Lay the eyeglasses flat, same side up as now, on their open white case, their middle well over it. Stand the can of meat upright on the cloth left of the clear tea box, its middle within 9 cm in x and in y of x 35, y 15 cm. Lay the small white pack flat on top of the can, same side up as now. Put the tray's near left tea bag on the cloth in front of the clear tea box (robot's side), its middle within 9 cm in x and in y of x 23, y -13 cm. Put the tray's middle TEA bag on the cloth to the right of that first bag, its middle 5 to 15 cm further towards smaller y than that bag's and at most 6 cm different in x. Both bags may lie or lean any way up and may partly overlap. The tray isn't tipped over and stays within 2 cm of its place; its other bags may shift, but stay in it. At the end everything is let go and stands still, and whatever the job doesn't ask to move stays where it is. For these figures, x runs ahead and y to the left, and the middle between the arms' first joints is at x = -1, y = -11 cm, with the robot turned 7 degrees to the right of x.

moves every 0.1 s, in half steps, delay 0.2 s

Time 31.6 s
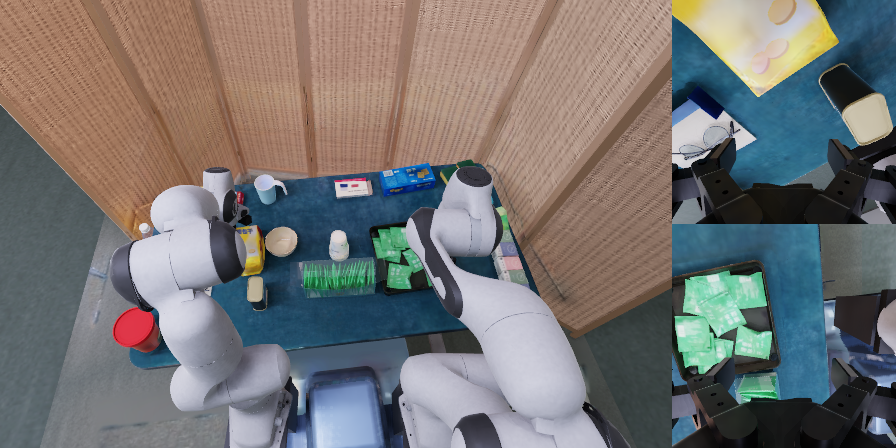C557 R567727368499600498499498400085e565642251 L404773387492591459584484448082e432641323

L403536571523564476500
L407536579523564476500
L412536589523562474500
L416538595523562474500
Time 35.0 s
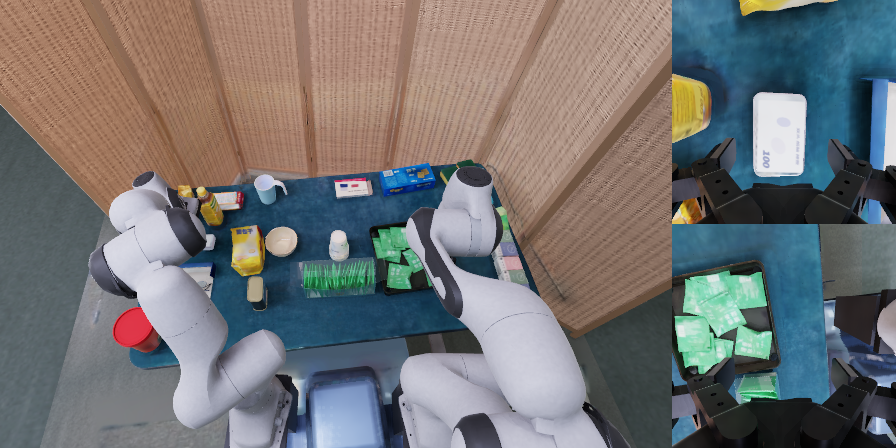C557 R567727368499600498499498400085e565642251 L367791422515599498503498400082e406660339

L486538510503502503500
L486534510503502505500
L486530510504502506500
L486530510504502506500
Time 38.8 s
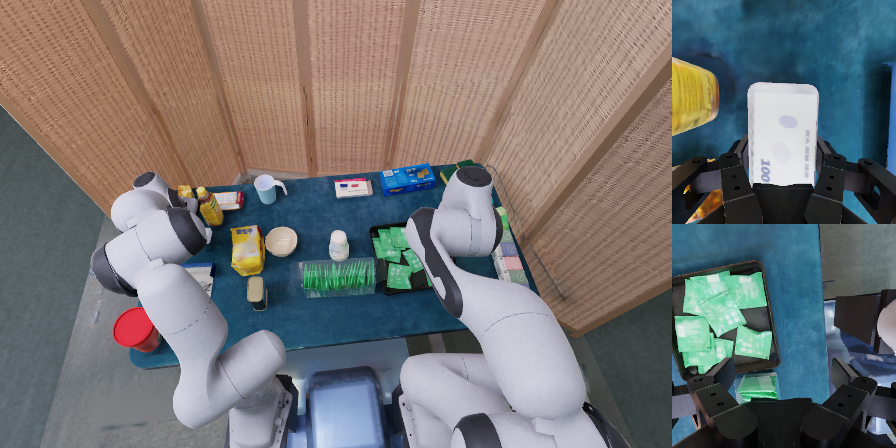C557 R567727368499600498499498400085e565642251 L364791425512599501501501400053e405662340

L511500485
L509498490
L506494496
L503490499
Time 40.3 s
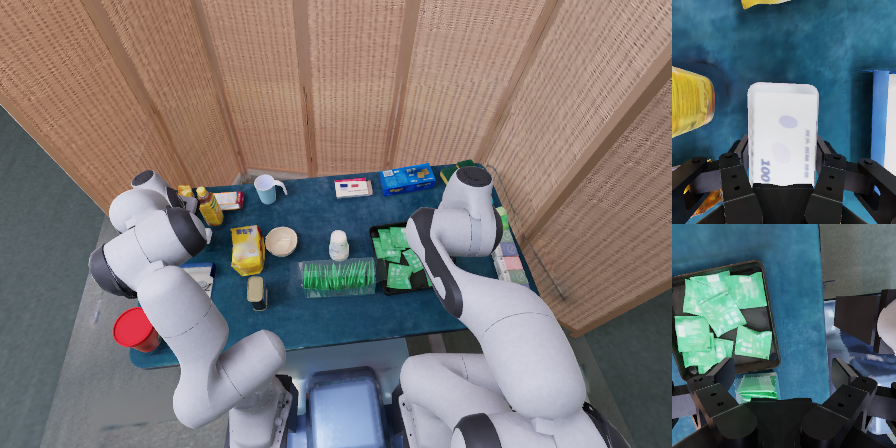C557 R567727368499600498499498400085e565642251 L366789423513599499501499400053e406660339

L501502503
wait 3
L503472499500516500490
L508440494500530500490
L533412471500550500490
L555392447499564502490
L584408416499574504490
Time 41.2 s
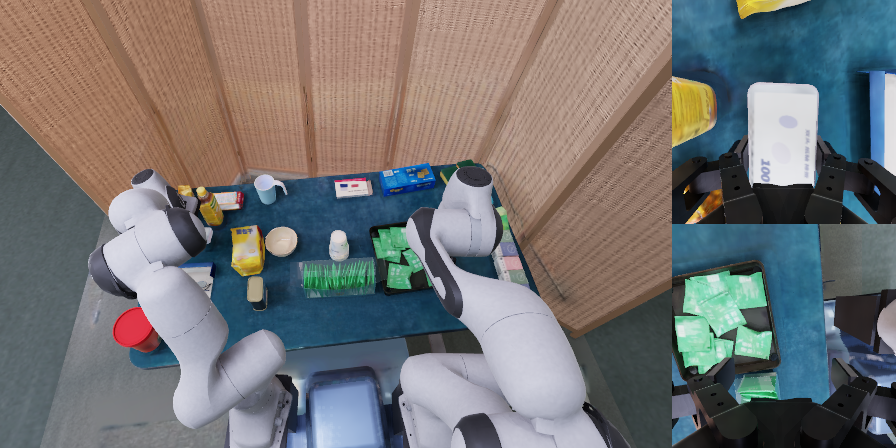C557 R567727368499600498499498400085e565642251 L367787423514599499494500400053e407658337

L605434391498578506490
L617462374498580506490
L619480366498582506490
L615486367500582506490
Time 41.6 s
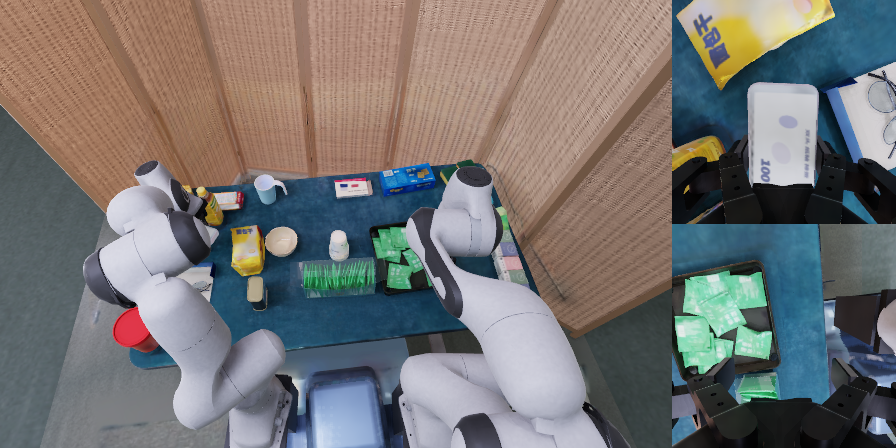C557 R567727368499600498499498400085e565642251 L379775416514599495461501408053e414649329

L609486372503580509490
L608484375503580509490
L607482377505580510490
L609480380506582508490
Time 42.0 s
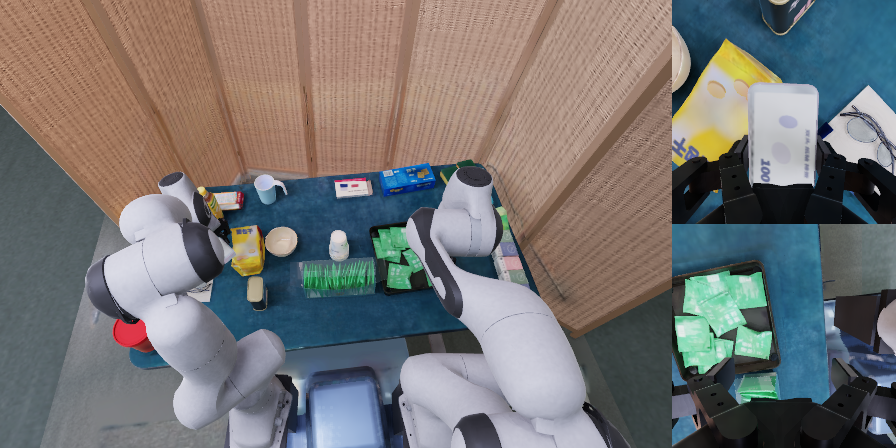C557 R567727368499600498499498400085e565642251 L398774400513599489429501430053e425640318

L611480385506580508490
L609480391506576506490
L606480396509574505490
L578496422509554505490
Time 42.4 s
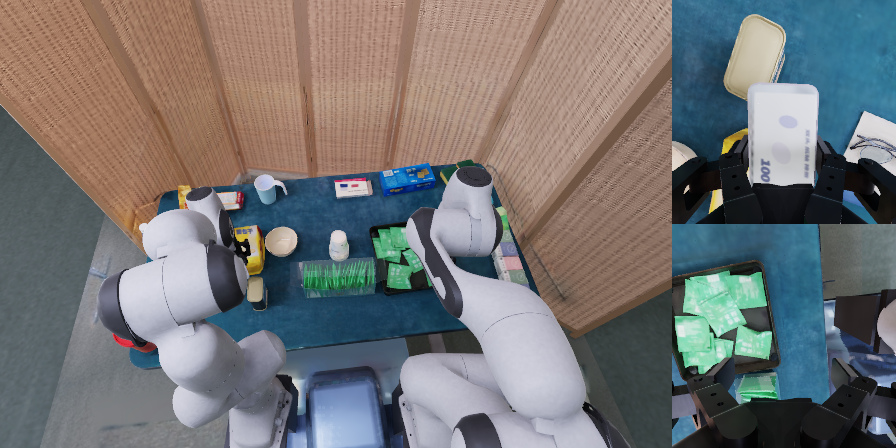C557 R567727368499600498499498400085e565642251 L415774383506599485407500463053e437635306

L549512447509536505490
L519528473510520503490
L506540489506510500490
L502532501504506499490
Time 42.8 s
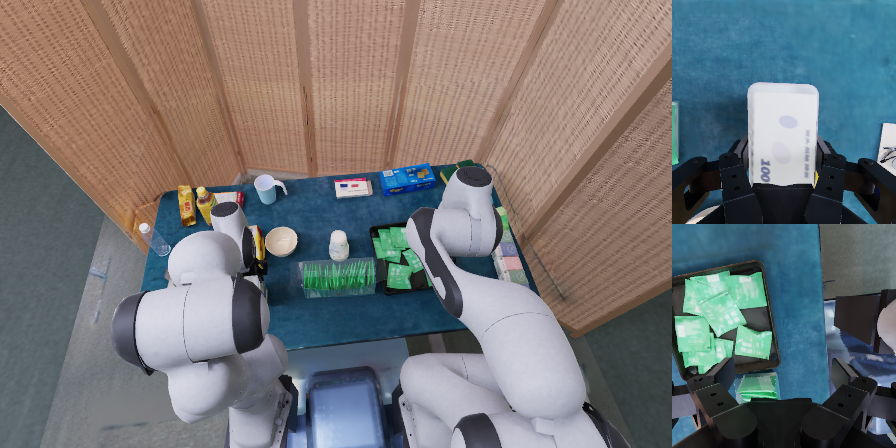C557 R567727368499600498499498400085e565642251 L428774372501599485401499488053e446634294

L503522505
L501512511
L501508511
L498504512
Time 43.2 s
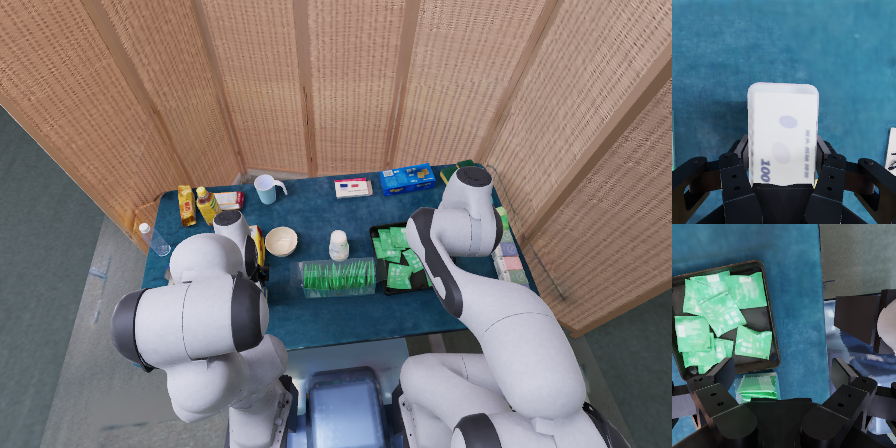C557 R567727368499600498499498400085e565642251 L428778370501599486401499490053e446634295

L499504510
L499504508
L500502506
L499502504
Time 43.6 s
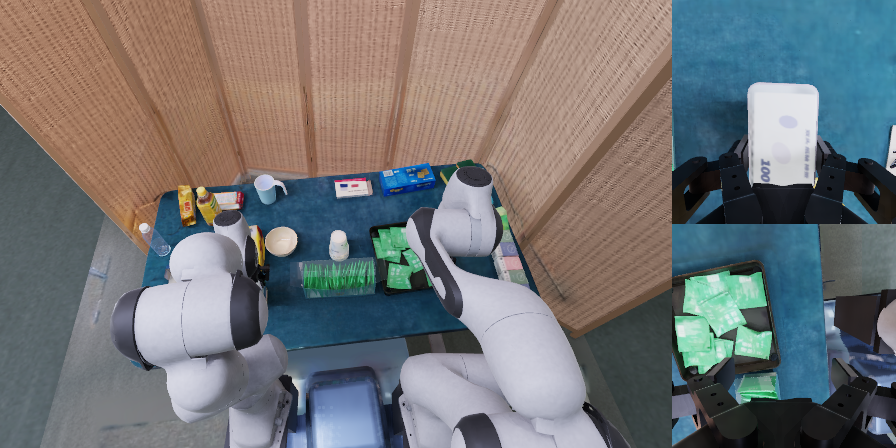C557 R567727368499600498499498400085e565642251 L428778370501599487400499491053e446634296

hold
hold
hold
hold
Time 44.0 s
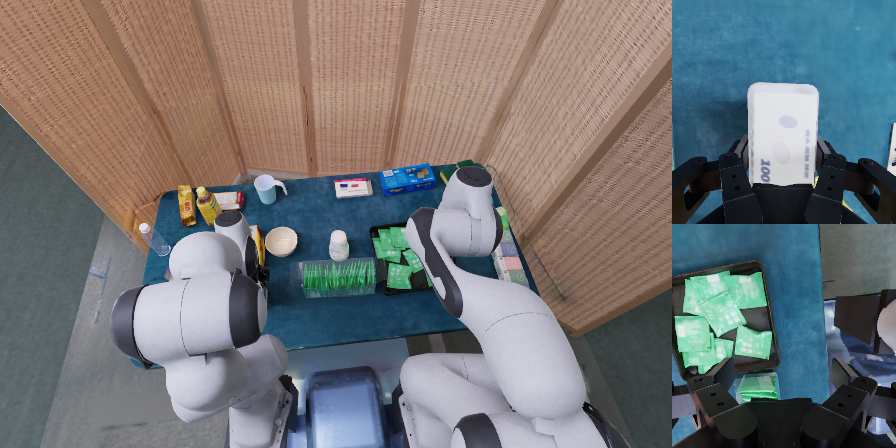C557 R567727368499600498499498400085e565642251 L428779371500599487400499492053e445634296

hold
hold
hold
hold
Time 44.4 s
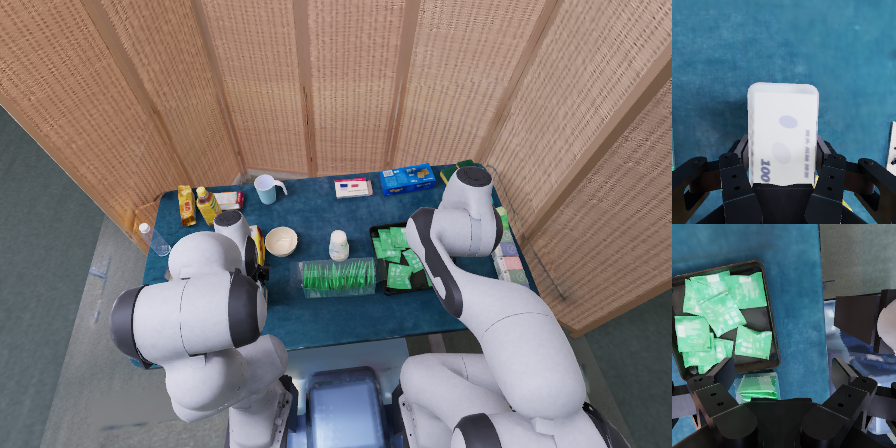C557 R567727368499600498499498400085e565642251 L428778371500599488400499492053e445634296

hold
L501498498500500500533
L501498498500500500533
L501498498500500500533
L501498498500500500525
L501498498500500500516
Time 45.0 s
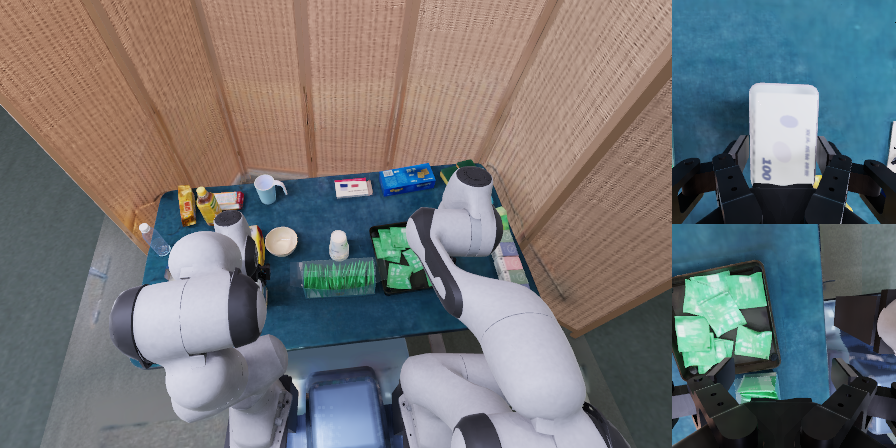C557 R567727368499600498499498400085e565642251 L428778371500599488400499492065e445634296

L500498500500498500507
hold
hold
R493528508500480500500 L501478498
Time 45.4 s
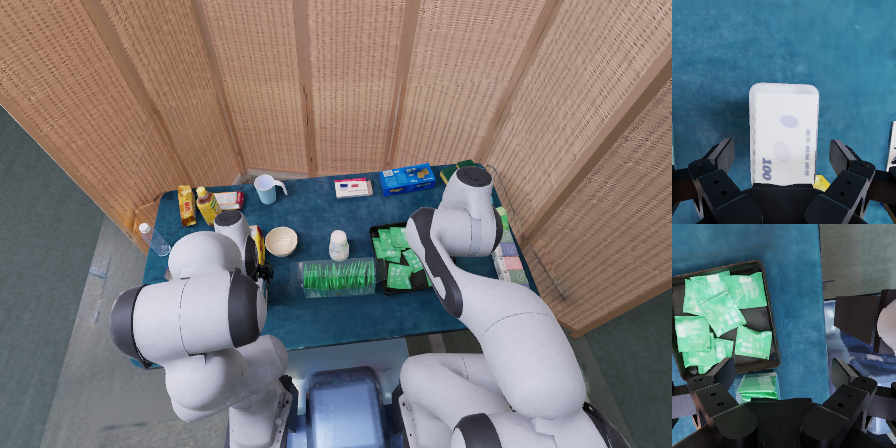C557 R567727368499600498499498400085e565642251 L428778371500599488400499492085e445634296

R486558518500462500500 L501456498
R476594530502438501500 L501434498
R470622541502422501500 L503416499
R468638546502414501500 L505396497
R467642548500410500500 L506382496
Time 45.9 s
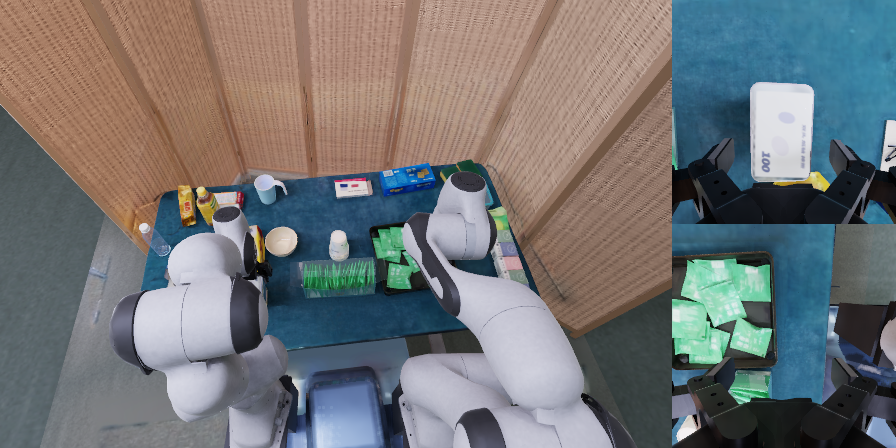C557 R565734369499600498517499402085e566641254 L428774371500599486400499491085e447634293

R467642550500408500500 L506390494
R469640551500408500500 L506402494
R468640553500408500500 L507438492
R470642553501408498500 L507468492
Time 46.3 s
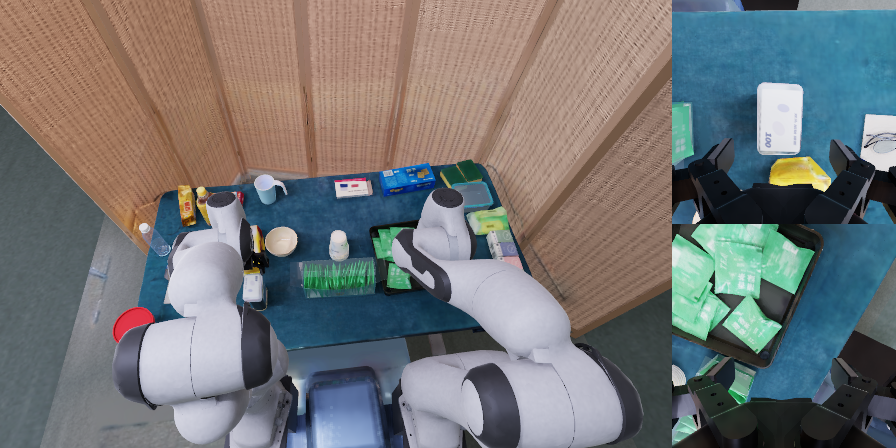C557 R559753374499600499558500418085e569636270 L427759372499599487400498491085e451635281

R472642554503408499500 L509490492
R471642556503408499500 L509500492
R474624553501422498500 L509502492
R477606551501436498500 L506502494
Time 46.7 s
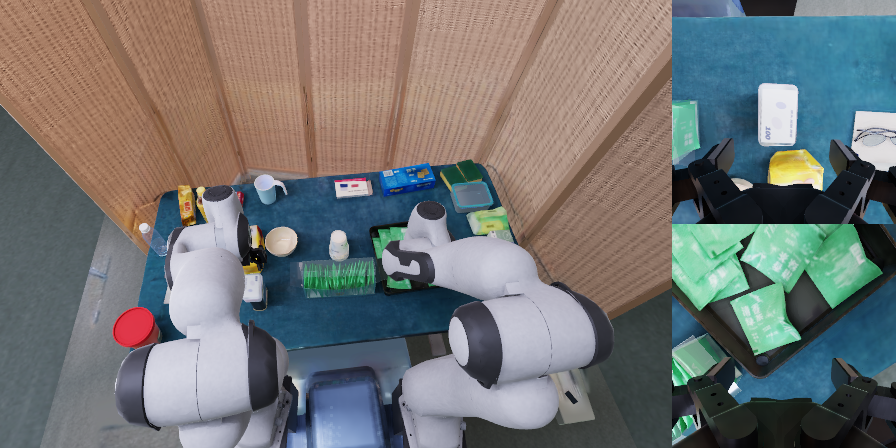C557 R555772379499600500588501453085e567634291 L427753372498599488400497491085e453636275

R486570544500458500500 L504500495
R490542537502476501500
R494520530502488501500
R494506525504494501500
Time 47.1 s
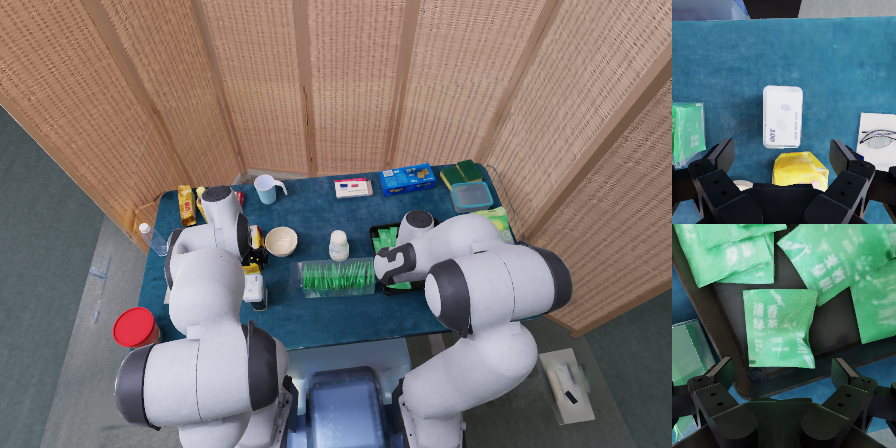C557 R552786382500600498598500481085e562636309 L428753371500599487400499491085e453636275

R493502521
R493502516
R494504513
R497506510
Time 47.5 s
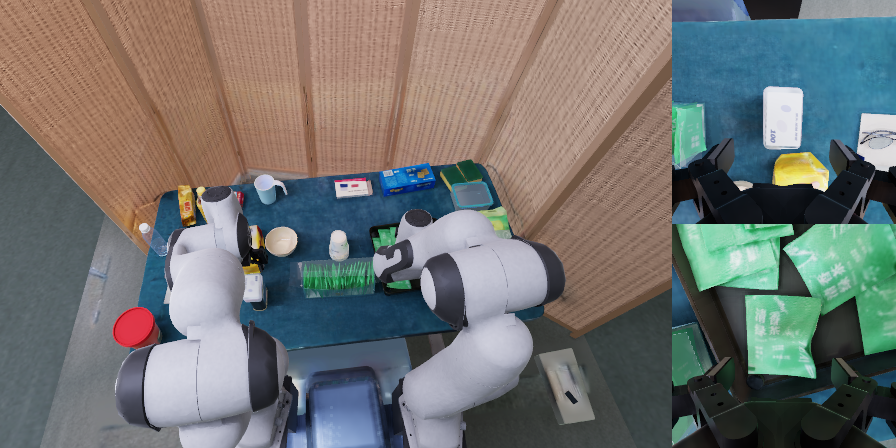C557 R552787384500600499599500484085e561637312 L428753371501599487400499491085e454636275

R498506506
R501504503
hold
hold
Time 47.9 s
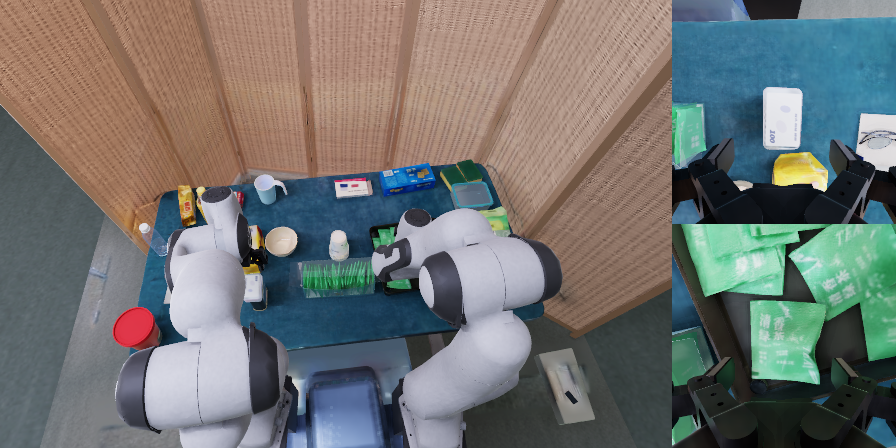C557 R551788386500600500599500485085e560638313 L428753371500599488400499491085e454636274

hold
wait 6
R500520500
R500538500500502500500
R501542498
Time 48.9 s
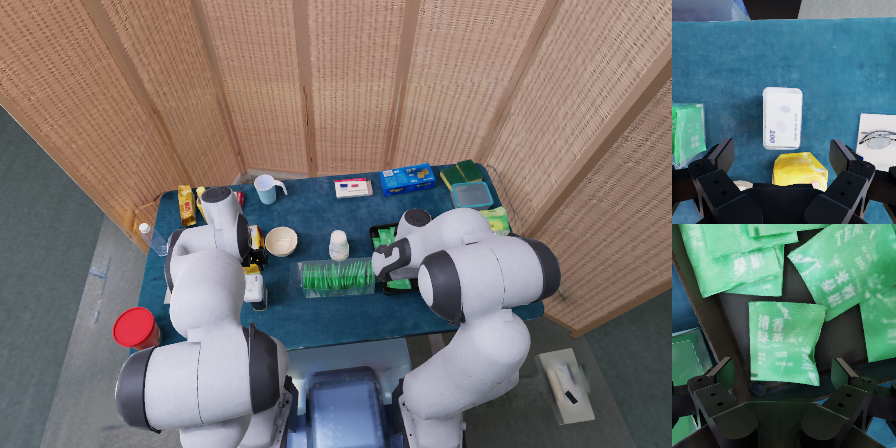C557 R551788386500600500599500485085e560638314 L428753371500599488400499491085e454636274

R501552496
R499552497
R496550499
R496544501
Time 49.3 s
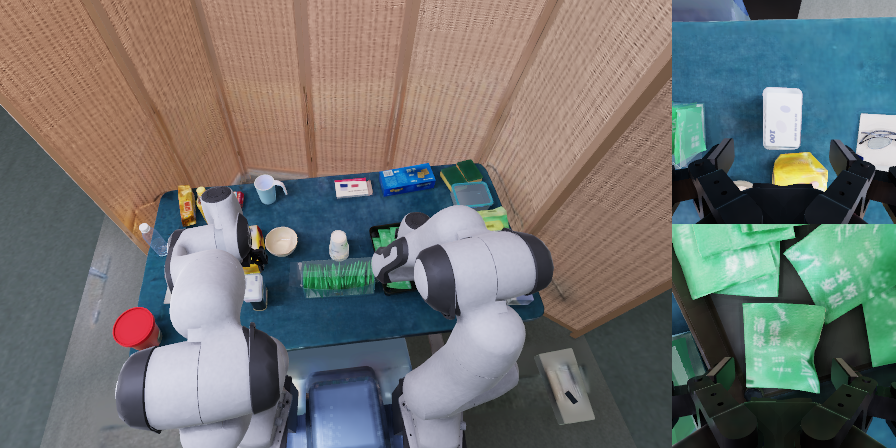C557 R552793386500600500599500484085e559640318 L428753371500599488400499491085e454636274

R495538503
R496534505
R498530506
R500528506
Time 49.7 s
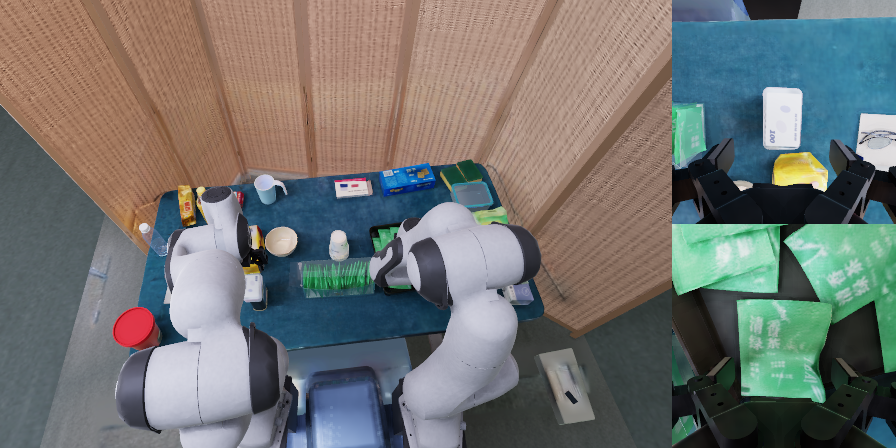C557 R552798385500600500599500484085e557642323 L428753371500599488400499491085e454636274

R500528506
R499522504
R499518504
R497512503
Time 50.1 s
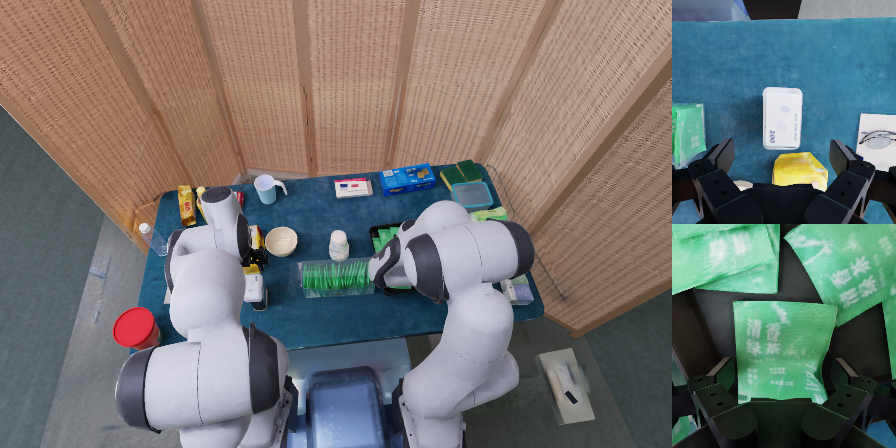C557 R552801385500600500599500484085e556644326 L428753371500599488400499491085e454636274

R497508503
R497508503
R497506503
R499506504
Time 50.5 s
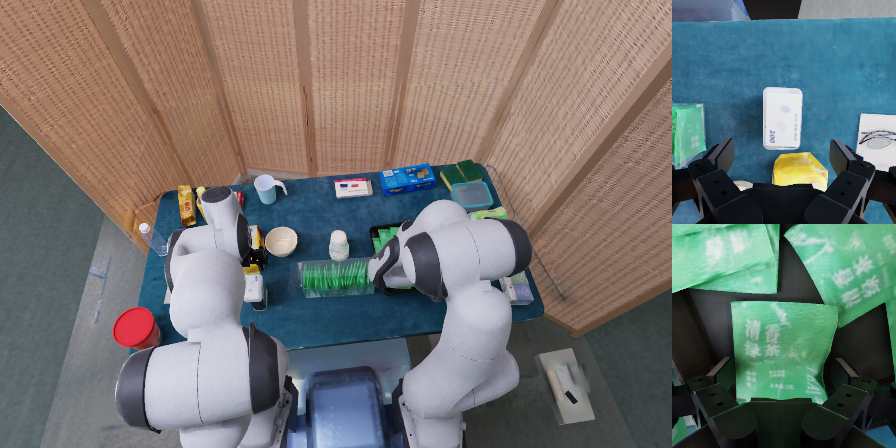C557 R552802385500600500599500484085e556644327 L428753371500599488400499491085e454636274

R499506502
R499504502
hold
hold
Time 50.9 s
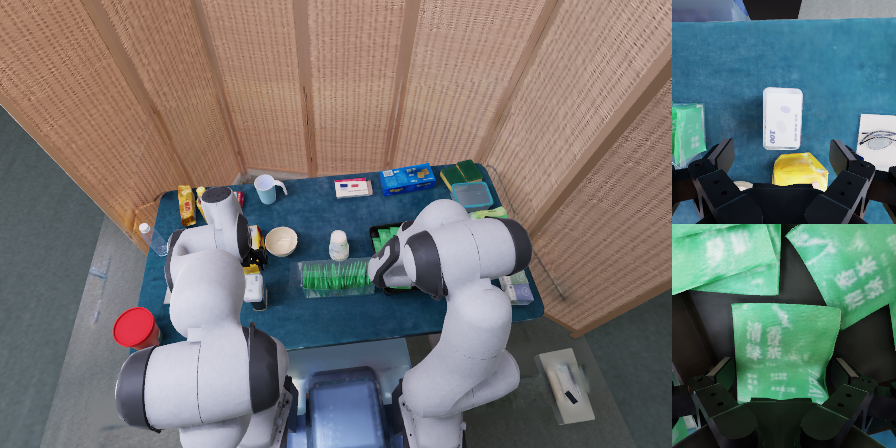C557 R552802386500600500599500484085e556645328 L428753371500599487400499491085e454636274

hold
hold
hold
R501498498500500500460
R501498498500500500460
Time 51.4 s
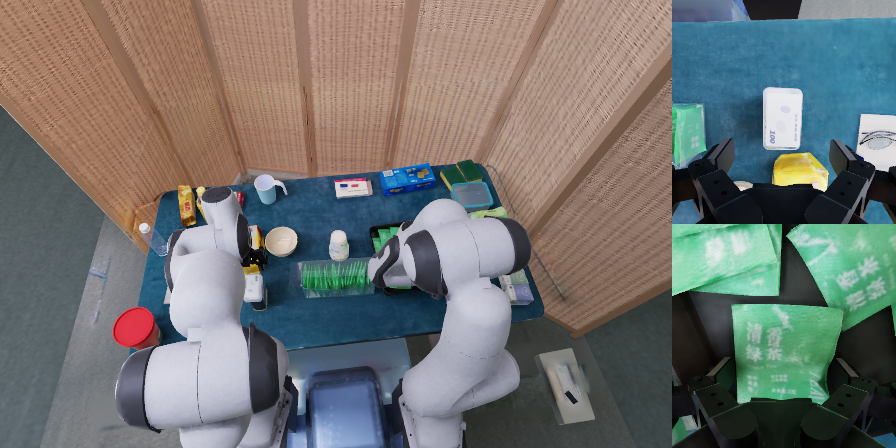C557 R552803386500600500599500484085e556645328 L428753371500599487400499491085e454636274

R501498498500500500460
R501498498500500500460
R504502495498500499460
R504502495498500499460
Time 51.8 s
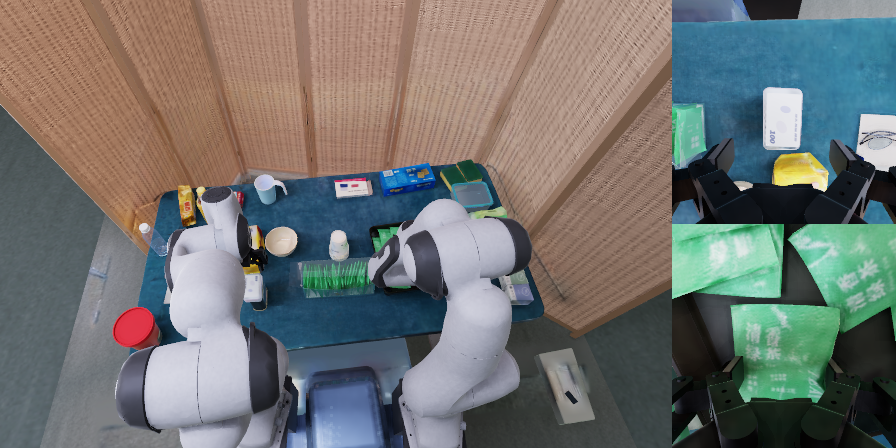C557 R551802386500600500599500484065e556645328 L428753371500599487400499491085e454636274

R504470495498500499460
R504440495498500499460
R504412495
R500388494
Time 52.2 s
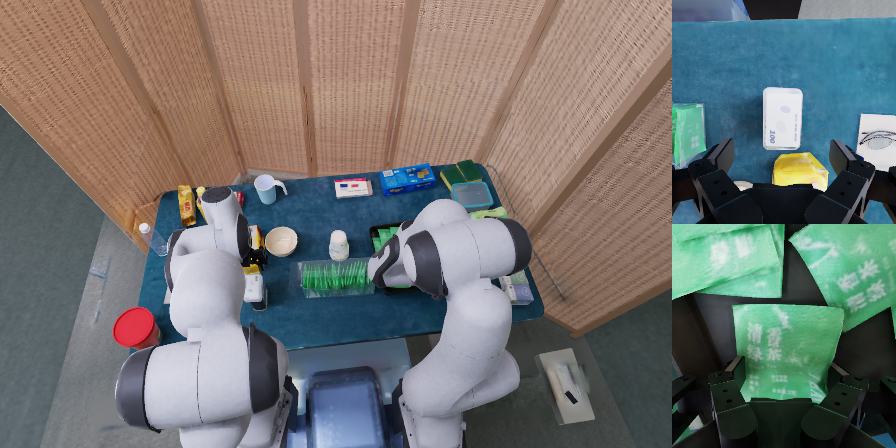C557 R551802386500600500599500484064e557644327 L428753371500599488400499491085e454636274

R494404492
R492430485
R494460479
R497480478
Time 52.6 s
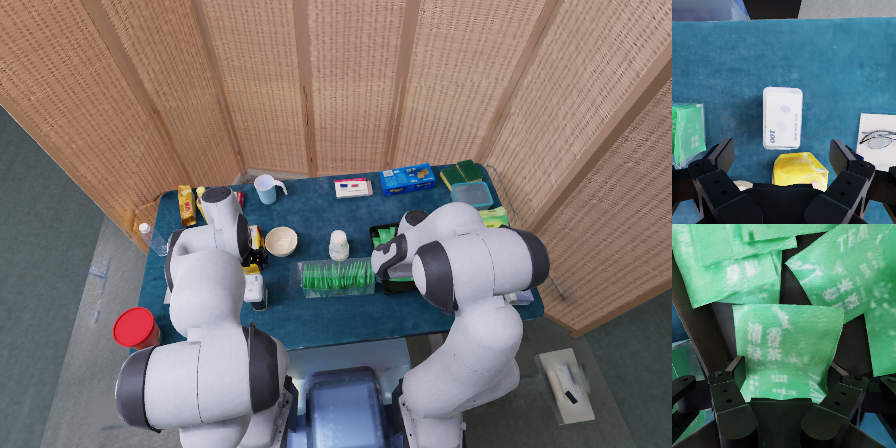C557 R552791388499600500599501485064e559640319 L428753371500599488400499491085e454636274

R498488480
R497488484
R497486489
R496486492
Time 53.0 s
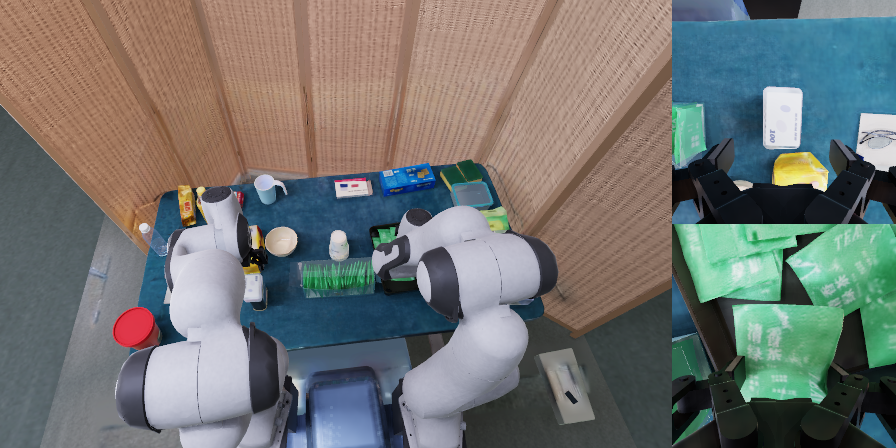C557 R552789387499600500599501485064e560639315 L428753371500599488400499491085e454636274

R499490497
R501494498
hold
hold
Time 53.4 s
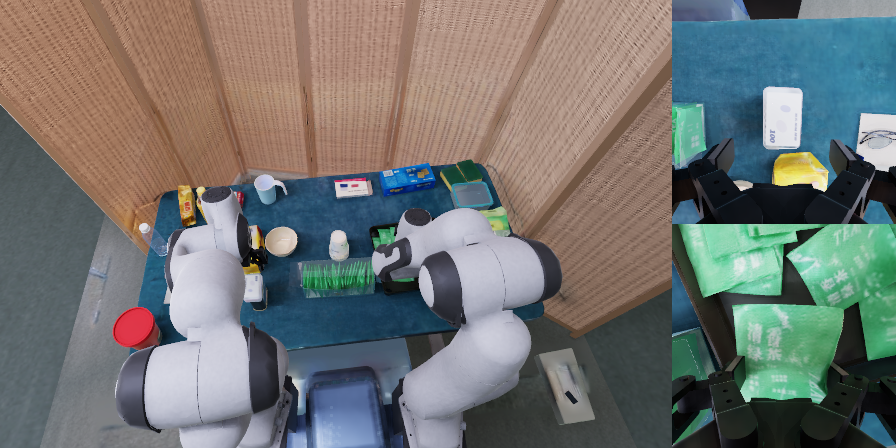C557 R551787386500600500599500484064e561638313 L428753371500599488400499491085e454636275

R499504502
R499504502
R499504502
R499504502
R499504502
R499504502
R499504502
R499470502
R499438502
R499390504500498500490
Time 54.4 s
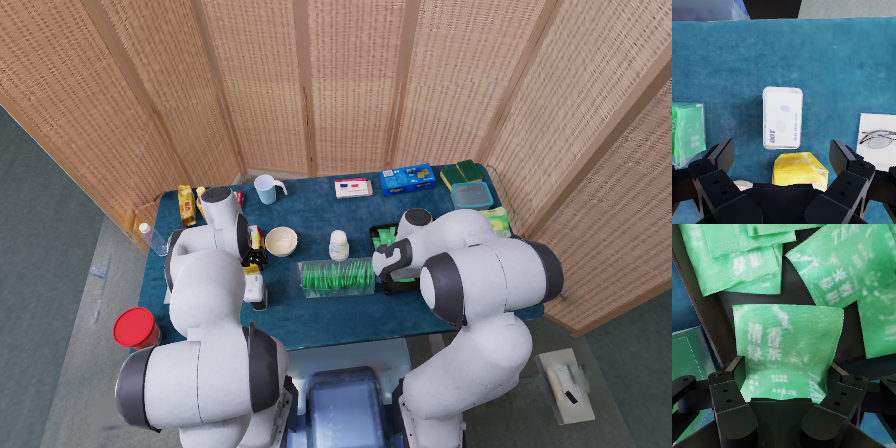C557 R552787385500600499599500484064e561637311 L428753371500599488400499491085e454636275

R499348504502496501490
R496322494504496501490
R493314483506496502490
R476330450506496502490
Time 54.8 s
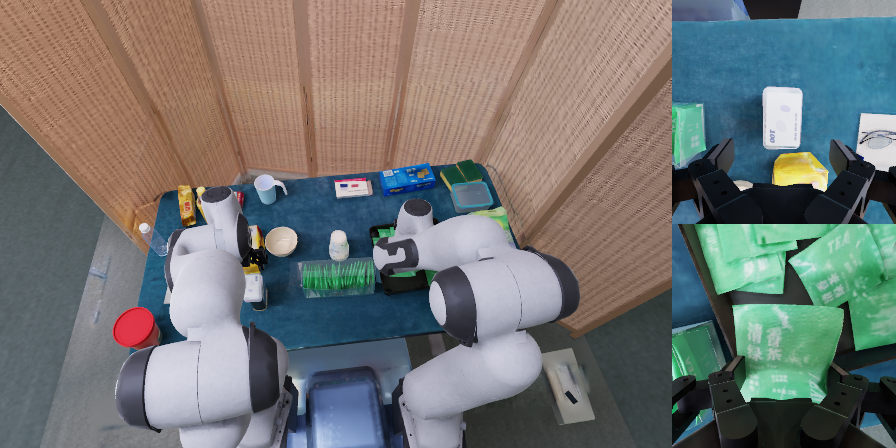C557 R551776386501600498599499486064e564635302 L428753371500599488400499491085e454636275

R460352424504494501490
R434398394504494501490
R415440373504494501490
R395472371502494501490
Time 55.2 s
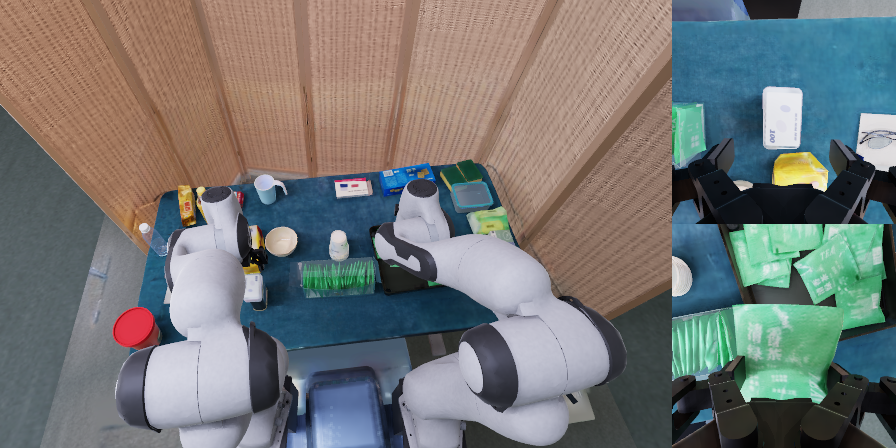C557 R547752381500600499599499489064e571634280 L428753371500599488400499491085e454636275

R379488374501494503490
R367492391501496504490
R360490406501496504490
R355490421501496504490
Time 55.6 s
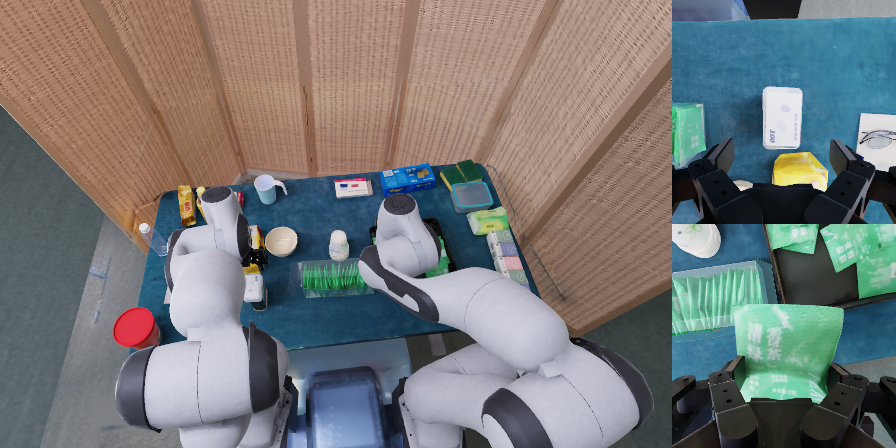C557 R532747365502600499600498493064e575637265 L428753371500599488400499491085e454636275

R350492430
R349506440499496504490
R343522451498496506490
R356562464496496505490
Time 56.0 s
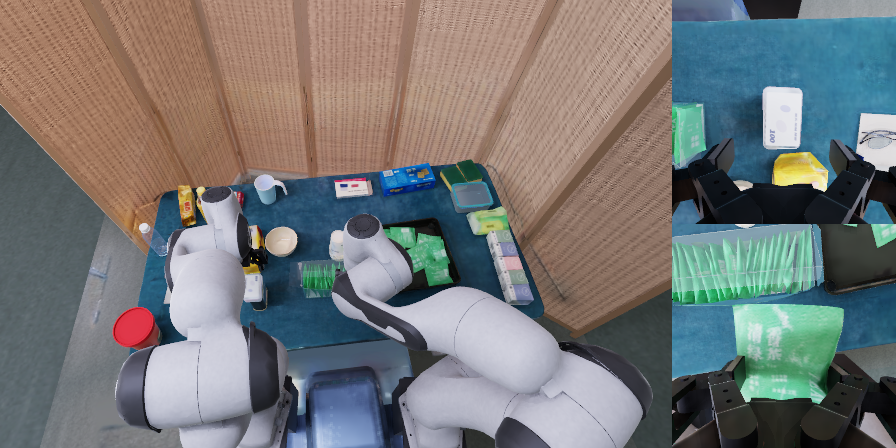C557 R512746352502600501600498496064e576638263 L428753371500599488400499491085e454636275

R368598472494496504490
R402636483494498504490
R427660491492498504490
R454672498492498504490
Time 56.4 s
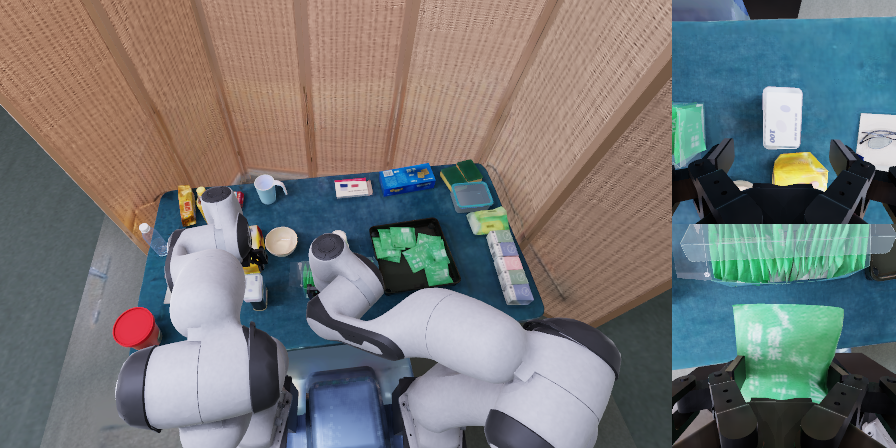C557 R494752345501600503600499499064e570636271 L428753371500599488400499491085e454636275

R472676501495496503490
R485660506
R487644506
R487612508497498503490
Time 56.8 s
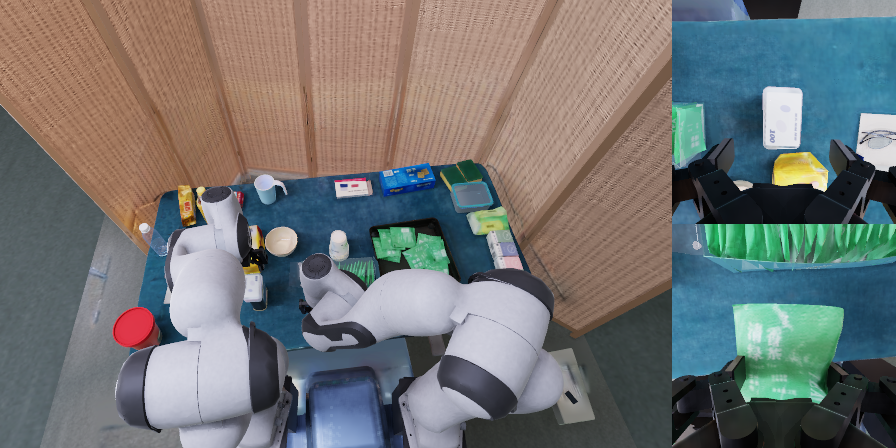C557 R488775343501600501600499502064e555634289 L428753371500599488400499491085e454636275

R485588508
R484568511498500506490
R482560515500502506490
R482556515500502506490
